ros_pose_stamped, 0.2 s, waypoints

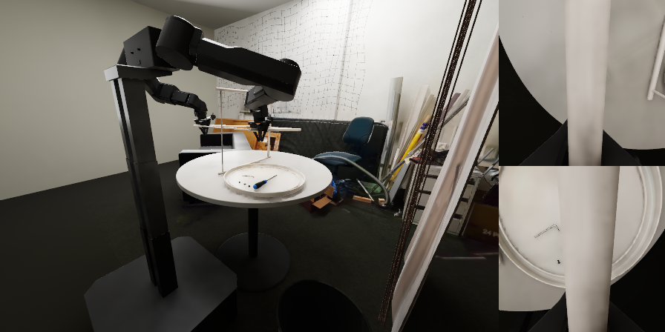R 377 -249 235, 5 -6 -100, 0 -100 6, 17. L 375 223 223, 11 -5 -99, 1 -100 5, 16. Camera -384 -854 409, 71 63 -31, 67 -75 0
right_pose: {position: {x: 0.3770, y: -0.2489, z: 0.2349}, orientation: {x: 0.999, y: 0.002, z: 0.024, w: 0.028}}
right_gripper: {position: 0.0170}
left_pose: {position: {x: 0.3750, y: 0.2233, z: 0.2234}, orientation: {x: 0.998, y: 0.007, z: 0.056, w: 0.024}}
left_gripper: {position: 0.0162}

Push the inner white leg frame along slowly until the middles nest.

right_pose: {position: {x: 0.3755, y: -0.2491, z: 0.2329}, orientation: {x: 0.999, y: 0.000, z: 0.019, w: 0.029}}
right_gripper: {position: 0.0174}
left_pose: {position: {x: 0.3755, y: 0.2231, z: 0.2278}, orientation: {x: 0.998, y: 0.003, z: 0.058, w: 0.023}}
left_gripper: {position: 0.0168}
